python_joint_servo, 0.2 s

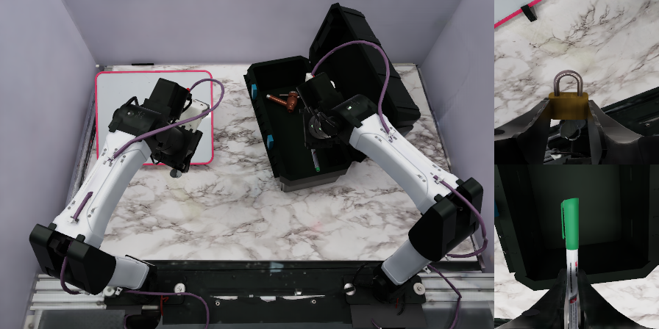R joints 33 93 89 -57 14 23, 326 -123 197, 52 5 -85, 10 -99 0, 9. L joints -22 80 85 -72 2 4, 256 204 219, 35 -17 -92, -44 -90 0, 35. Camera -157 43 956, 48 0 -88, 0 -100 0
right.servo_j([0.569, 1.625, 1.557, -0.994, 0.252, 0.405])
right.gripper.move(0.009)
left.servo_j([-0.388, 1.394, 1.475, -1.250, 0.043, 0.074])
left.gripper.move(0.035)

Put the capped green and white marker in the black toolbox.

right.servo_j([0.539, 1.779, 1.707, -0.957, 0.337, 0.483])
right.gripper.move(0.000)
left.gripper.move(0.000)
